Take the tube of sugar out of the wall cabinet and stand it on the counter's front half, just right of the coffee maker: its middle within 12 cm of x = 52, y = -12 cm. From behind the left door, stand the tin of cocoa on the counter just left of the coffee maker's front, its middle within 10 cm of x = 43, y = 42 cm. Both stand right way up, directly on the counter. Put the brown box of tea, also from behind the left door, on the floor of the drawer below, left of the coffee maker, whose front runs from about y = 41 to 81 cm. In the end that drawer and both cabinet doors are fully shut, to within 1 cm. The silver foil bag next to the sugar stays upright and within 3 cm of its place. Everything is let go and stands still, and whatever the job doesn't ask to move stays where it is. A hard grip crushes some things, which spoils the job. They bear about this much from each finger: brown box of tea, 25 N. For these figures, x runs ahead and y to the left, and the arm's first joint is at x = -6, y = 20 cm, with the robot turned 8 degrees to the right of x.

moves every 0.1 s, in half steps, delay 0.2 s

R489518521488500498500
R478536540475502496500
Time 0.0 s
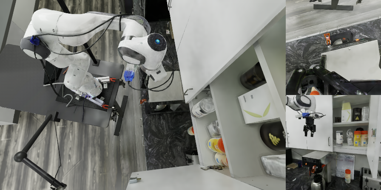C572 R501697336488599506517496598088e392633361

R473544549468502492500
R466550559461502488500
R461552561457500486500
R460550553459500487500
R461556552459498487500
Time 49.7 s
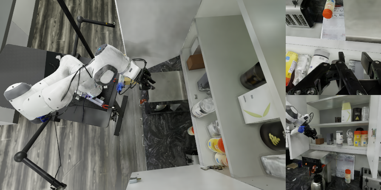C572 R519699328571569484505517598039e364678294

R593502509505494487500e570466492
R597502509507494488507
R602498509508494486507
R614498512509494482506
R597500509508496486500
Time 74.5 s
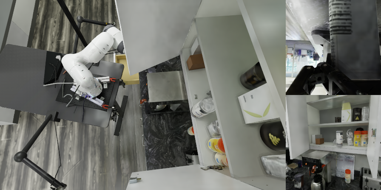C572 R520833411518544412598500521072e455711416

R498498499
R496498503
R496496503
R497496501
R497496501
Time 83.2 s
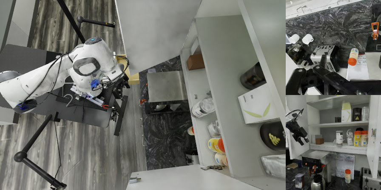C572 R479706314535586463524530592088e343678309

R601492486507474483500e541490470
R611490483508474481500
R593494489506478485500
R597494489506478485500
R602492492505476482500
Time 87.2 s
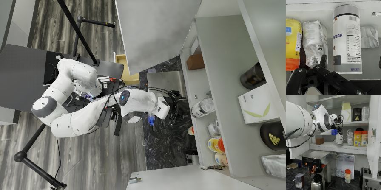C572 R557690295587550502498499600088e388687284

R494498499
R494500499
R495500497
R495500497
R495498497
R496498498
hold
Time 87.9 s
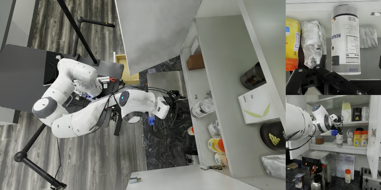C572 R556690295587549503497499600088e388688283

hold
hold
hold
hold
hold
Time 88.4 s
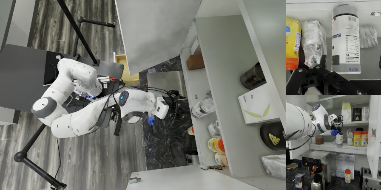C572 R556689295587549502497500600088e390688283

R531500501
R560500503
R569500503
R590502501
R599502497
R580502491
R576502489
R570502488
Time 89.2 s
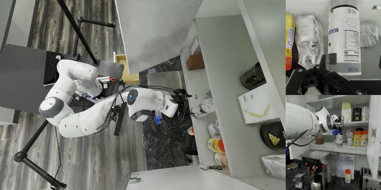C572 R568689297587549504496500600088e399687284

R567504486
R552506487
R549506490
R544506490
R541508488
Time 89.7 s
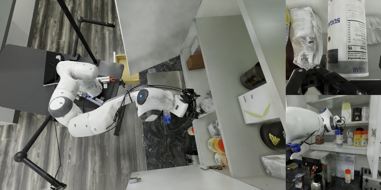C572 R576689297587549503497499600088e408687284

R540508490
R539510491
R537510490
R536510492
R534512491
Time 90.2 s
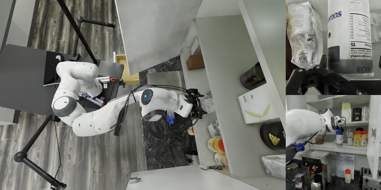C572 R581688297587549503497499600088e413687285

R527512492
R523512492
R518512492
R515512492
R514514491
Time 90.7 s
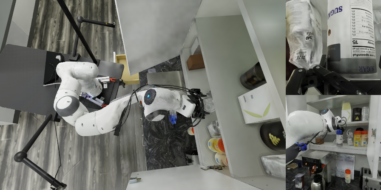C572 R583688297587549503497499600088e415687286

R514514491
R513512493
R511506497
R505502498
hold
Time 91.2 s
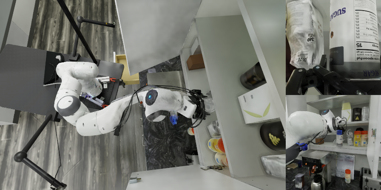C572 R584690296587549502498499600088e416687286

hold
hold
hold
R497502501
R497502501
R497502501
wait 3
R497502501502500501460
R497502501502500501460
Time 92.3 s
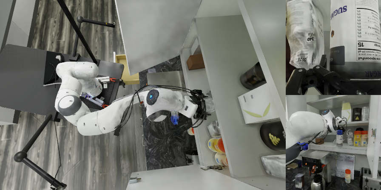C572 R585689296587549502498500600087e417687286

R497502501502500501460
R497502501502500501460
R497504501502500501460
R497504501502500501460
R497504501502500501460
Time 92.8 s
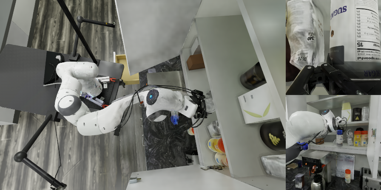C572 R585689295587549502498500600071e417687286

R497504501
R497504501
R497504501
R499504502
R497498501
R495490502
R493484501
R490478501
R490478501
R492478502
R495478504
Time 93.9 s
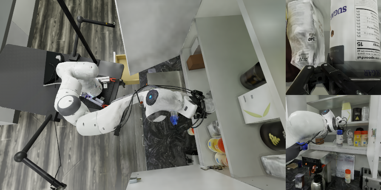C572 R584689295587550502498499600071e416687286

R495478504
R497478505
R497478505
R500478504
R503478504
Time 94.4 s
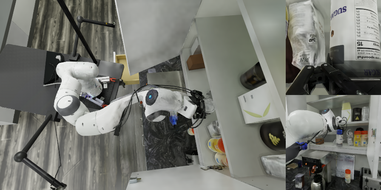C572 R583689295586551502498498600071e415687286

R504482502
R503488499
R504492497
R505496496
R505498496
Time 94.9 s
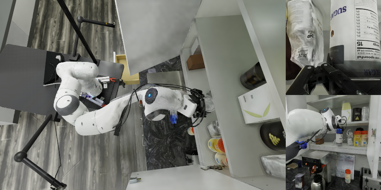C572 R583687296586550502498499600071e415686286

R505498496
R504498497
R504498497
hold
hold
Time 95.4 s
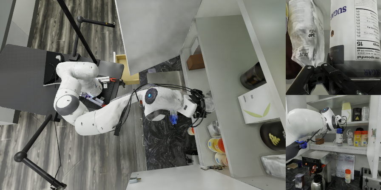C572 R583686295586550502498499600071e415686286

R504500502
R503500504
R503500504
R478494502
R452488501
R423484499
R398480499
R400486500
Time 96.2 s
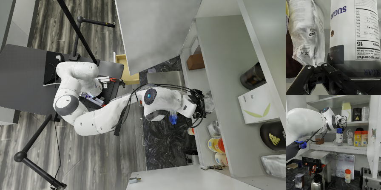C572 R579684295587549502498499600071e410685286

R397504501498498504490
R396522503499498506490
R407528504501496507490
R425552500501496507490
R445570497502494508490
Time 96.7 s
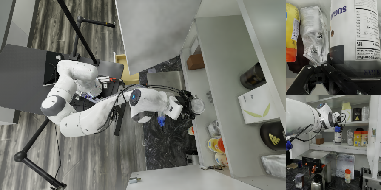C572 R564685292586551502498500600071e398685284

R459586496501492510490
R473572499503492506490
R479576498503490506490
R480578496504490505490e481546485
R477588492503490506490e480548487
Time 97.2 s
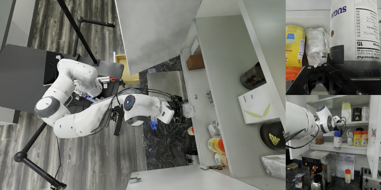C572 R559697290583555503496500600071e391688283

R479568498503492504490
R479566498504490502490
R479568500503488499490
R480578498504486500490
R485562503505488498490
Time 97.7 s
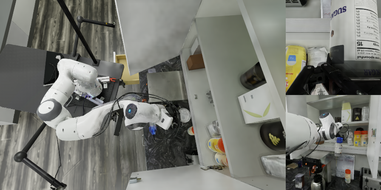C572 R557712286580560506493500600071e390693282

R486566506506486497490
R488568505506486494490e484548491
R487578502506484494490e486548492
R488560505505486496490
R491562504504486493490
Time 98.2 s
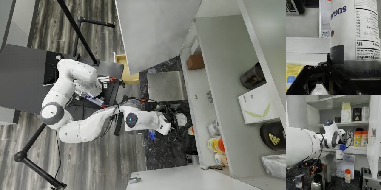C572 R555727282579561511487499599071e389700280

R494562506505484491490
R500572504506480489490e498562492
R500558509507482490490e498546495
R501560507507484488490
R501562510506486489490
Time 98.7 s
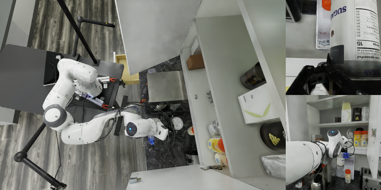C572 R553742279578560518479498598071e388705279

R501572510505486487490e500556496
R503556515507488488490e502540496
R499560515507492488490
R497562514506496489490
R492568514506498489490
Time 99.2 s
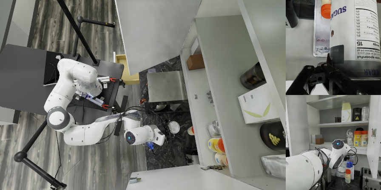C572 R552756275579557523474498596071e388711279

R497552519506496489490e500526500
R492554519506500489490e498522499
R489558517506502489490
R484568517504504493490
R489552524504502493490e500512500
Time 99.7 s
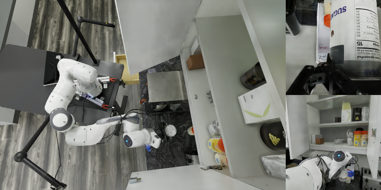C572 R549770271581554521476499597071e387715279

R488552523504504493490e504508500
R486556522502506492490
R481566522503508495490
R485552528502504496490
R484554525502506496490
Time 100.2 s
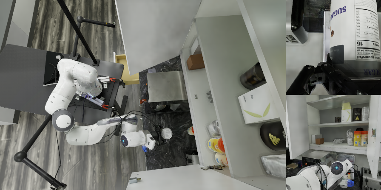C572 R544784267584552515483499599071e387718279

R483556523500508496490
R480566521500512496490e539486496
R486552526501508498490e538482498
R487556529503508499490
R489556528504508500490
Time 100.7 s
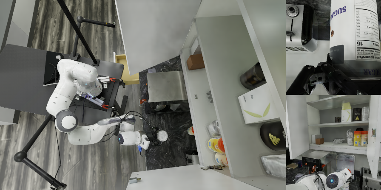C572 R537799263586550506493502600071e390719279

R488560527507510499490
R492566532509508500490
R499562536509504500490
R504554539510502499490e517538502
R510540540511502497490
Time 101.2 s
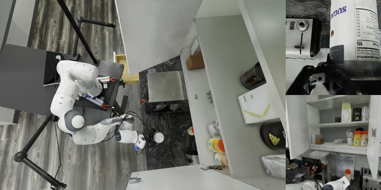C572 R533810261586551499499504600071e396719279

R514536542512500495490
R517534548510498494490
R519532549507496495490
R518530551507496495490
R518528551507494495490
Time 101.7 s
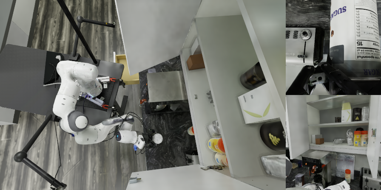C572 R532816259586552497502502600071e398723279

R518526551507494495490
R517526552507494495490
R519520553507494495490
R518514555507494495490
R518508555506492497490
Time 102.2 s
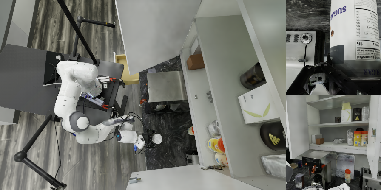C572 R532820259586551497503502600071e398727279

R518504555506492497490
R516504554506492497490
R518504555506492497490
R516504550506494497490
R511500538508496498490
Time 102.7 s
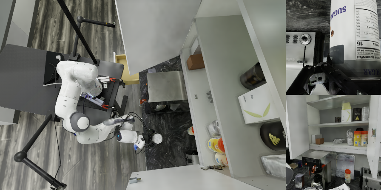C572 R533821261586551498501503600071e398729280

R506500523507498499490e490512501
R499500511
R495500502
R491500495
R493500496
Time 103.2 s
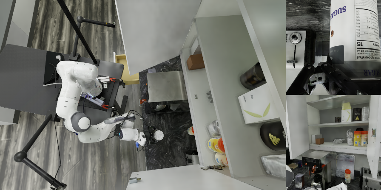C572 R535821266587549501499500600071e398731280

R495500497
hold
hold
hold
R503500499498500499517
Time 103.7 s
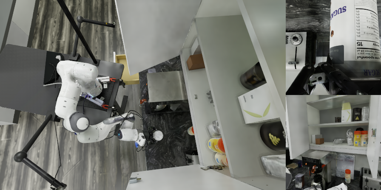C572 R534821266587550501499499600071e397731280

R503500499498500499517
R503500499498500499517
R501502498498500499512
R495508497
R492514498
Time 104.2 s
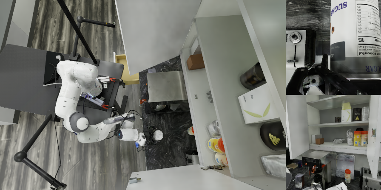C572 R535819266587549501499499600088e397731280

R493514501
R495512502
R496510503
R499506502
hold
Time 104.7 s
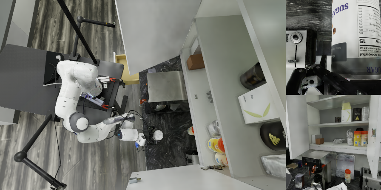C572 R534821266587549501499499600088e396731280

hold
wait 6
R474490497
R446480498
R420470500
R401462503
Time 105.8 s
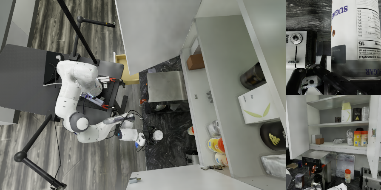C572 R533821265587549500500499600088e394731280

R391452505502498505500
R387444503503498506500
R410452506504498509500e412434507
R412434495516500517500
R412416487526504523500
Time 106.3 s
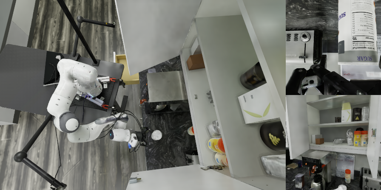C572 R516814261588548497504499600088e378724281

R408392473532506529500
R397382463535506532500
R391386457536506535500e376394561
R390392456536506535500e388408565
R393400449530508532500
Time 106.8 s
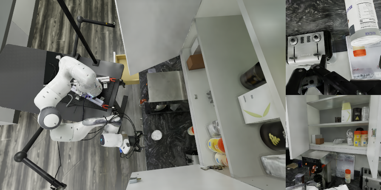C572 R504797251582557500510485598088e363712286

R400408446527508530500
R406414438522506530500
R412420427517504532500
R424434425511504531500
R434446428505502528500
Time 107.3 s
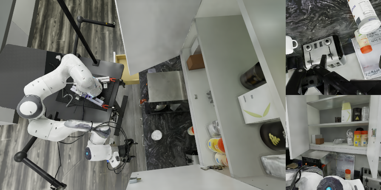C572 R486779236573568505518474595088e349700295

R442458435502502526500
R456474456502500522500
R458478452498500521500
R457478445495498522500
R455474432491498525500
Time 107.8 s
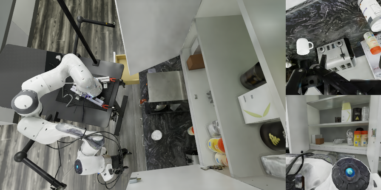C572 R478770222567575502523477595088e349694296

R460478447493496521500
R462480441488496523500
R463482434485496524500
R460482422480496524500
R462488436483496523500
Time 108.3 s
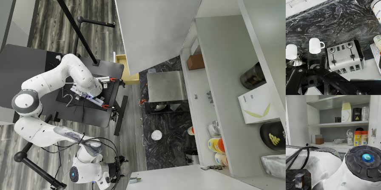C572 R473765210562578496524486596088e352690295

R465486434481496522491
R468484428480496521491
R468478417475496521493
R473484433481496519500
R497460430477492508477
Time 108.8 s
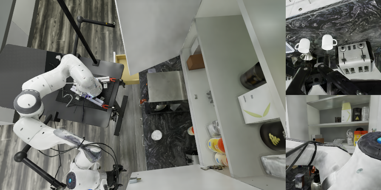C572 R471760197558580486523500597078e356689293

R519436426475488500477
R552414446477486483460
R583398468485482469460
R605402504495480459460
R615408528503480452460
